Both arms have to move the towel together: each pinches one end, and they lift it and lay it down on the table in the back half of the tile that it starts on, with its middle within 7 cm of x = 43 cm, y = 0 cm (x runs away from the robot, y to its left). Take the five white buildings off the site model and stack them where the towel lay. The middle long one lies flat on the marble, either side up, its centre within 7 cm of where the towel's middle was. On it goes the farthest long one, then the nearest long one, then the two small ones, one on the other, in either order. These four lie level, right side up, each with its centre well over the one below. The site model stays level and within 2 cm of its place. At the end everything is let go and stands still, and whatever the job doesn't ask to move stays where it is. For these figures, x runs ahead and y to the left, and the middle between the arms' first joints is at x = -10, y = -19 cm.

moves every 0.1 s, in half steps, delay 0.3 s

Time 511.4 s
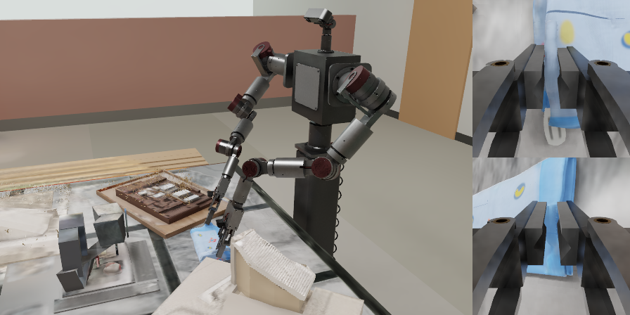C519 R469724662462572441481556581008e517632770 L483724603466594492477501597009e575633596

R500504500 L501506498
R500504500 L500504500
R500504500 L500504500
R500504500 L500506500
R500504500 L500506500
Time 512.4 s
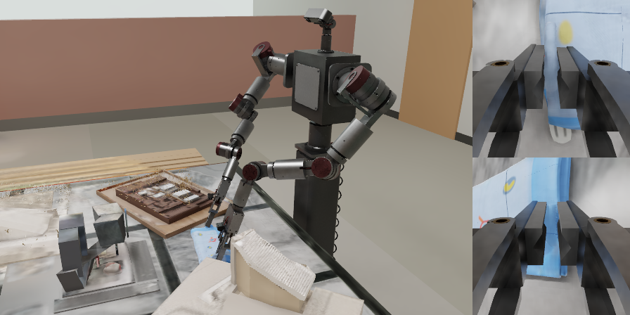C519 R469726662463572441481556581008e518631769 L483727602466594491477501597009e575633597

hold
hold
hold
hold
R500500500500502500540 L500500500500500500518
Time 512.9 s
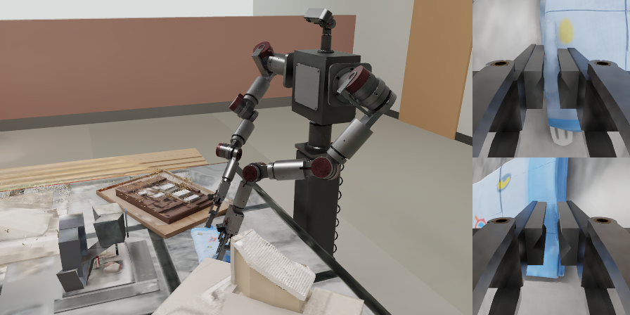C519 R469727663463572441481556581008e519631768 L483727602466594491477501597009e575633597

R500500500500502500540 L500500500500500500518
R500500500500500500540 L500500500500500500515
R500500500500500500522
R500500500500500500509
hold
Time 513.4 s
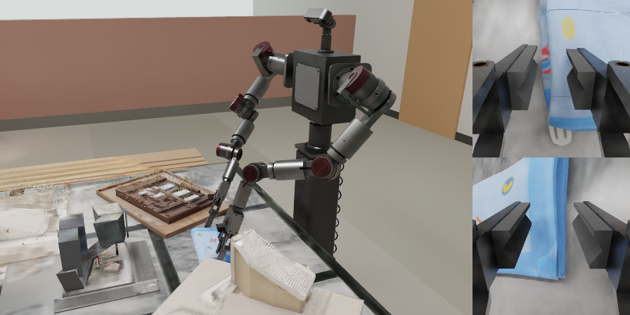C519 R469727662462572441481556581049e519631768 L483728602466594491477501597024e575633597

hold
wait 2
R500486500 L500486500
R500472500 L500472500
R490458516 L518446496
R484450528503498503500 L537424492
